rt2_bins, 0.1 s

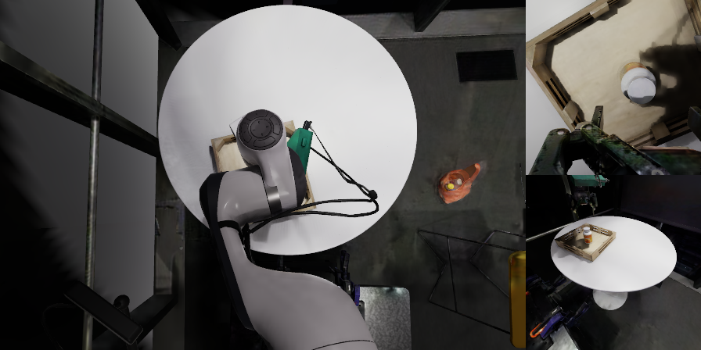R 580 162 169, 0 -1 -100, -97 24 0, 88. Camera 453 158 910, 14 0 -99, 1 -100 0

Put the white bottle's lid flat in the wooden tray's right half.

0 127 128 121 128 128 128 0
